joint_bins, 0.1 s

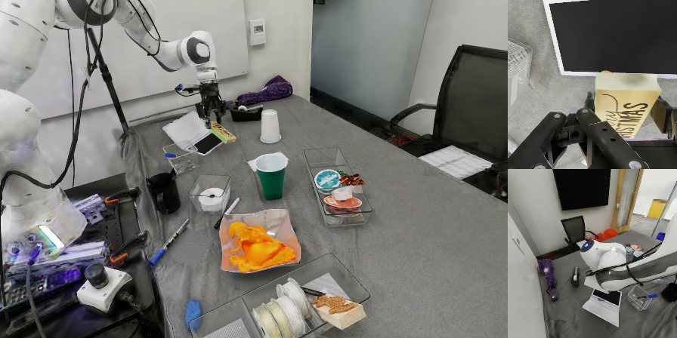R joints 39 46 -7 -86 -9 113 102, 551 310 86, -13 -34 -93, 89 38 -26, 52. Camera 264 -728 588, 32 76 -56, 90 -44 -8

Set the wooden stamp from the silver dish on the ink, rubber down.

141 130 122 127 118 135 138 37
